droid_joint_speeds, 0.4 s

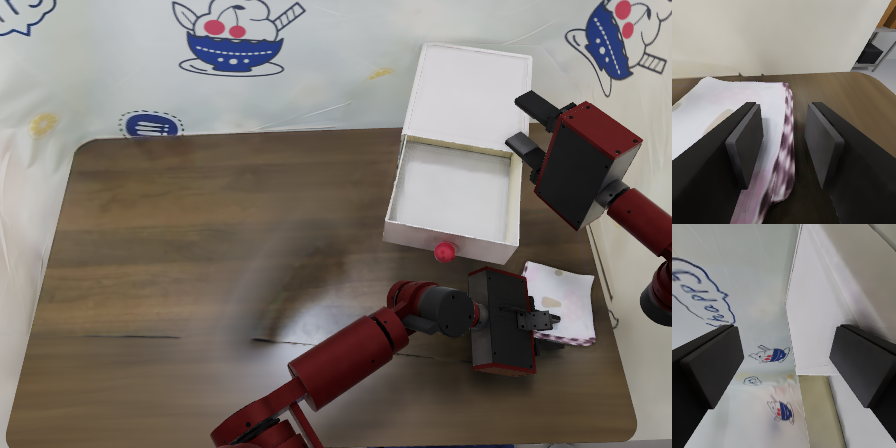R joints 127 -126 -71 -46 43 20 4, 573 18 270, 83 53 -18, -15 -10 -98, 66. L joints -102 -104 143 -62 -58 40 69, 336 -64 37, -3 -87 -49, -100 3 0, 32. Camera 152 247 831, 42 4 -91, 3 -100 -3

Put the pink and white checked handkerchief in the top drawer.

[0.00, 0.00, 0.00, 0.00, 0.00, 0.00, 0.00, 0.15, 0.00, -0.03, -0.04, 0.06, -0.02, 0.00, 0.07, 0.60]
